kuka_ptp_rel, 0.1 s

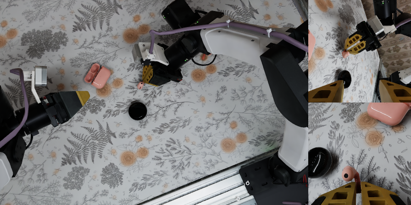R joints 15 118 70 -30 -50 -55, 336 -71 27, -10 77 -63, 96 -9 -27, 5. L joints -14 99 43 18 65 -32, 326 87 118, 16 -95 -26, -32 -30 90, 38. Camera 133 -6 762, 18 -8 -98, -36 -93 1

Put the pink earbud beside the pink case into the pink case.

R: PTP_REL {A1 1.78, A2 -1.67, A3 -3.62, A4 5.43, A5 1.78, A6 6.09}
R: GRIP(0.0)
L: PTP_REL {A1 -0.42, A2 0.43, A3 0.09, A4 0.88, A5 -0.33, A6 -0.55}
L: GRIP(37.1)
